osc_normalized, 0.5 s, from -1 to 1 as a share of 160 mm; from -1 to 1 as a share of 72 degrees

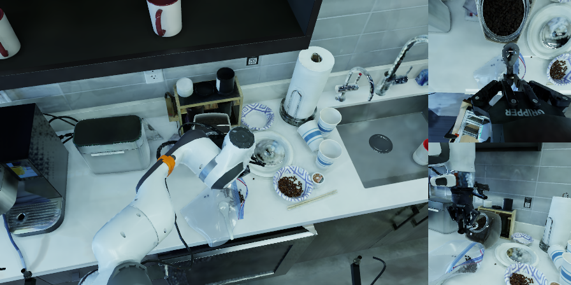R 491 91 169, 13 11 -99, 37 -93 -6, 26. Camera -53 21 1251, 53 11 -84, 21 -98 0

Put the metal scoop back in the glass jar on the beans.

[0.388, 0.260, -0.061, -0.025, 0.078, -0.030, 1.00]
